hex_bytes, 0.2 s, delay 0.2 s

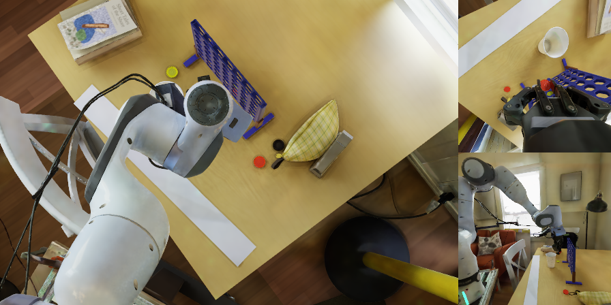R -49 1081 235, -4 98 20, -19 -20 96, 31. Camera 1266, 0 99 12, 100 0 0

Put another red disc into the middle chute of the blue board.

7608BE7418156BC6A4CC6
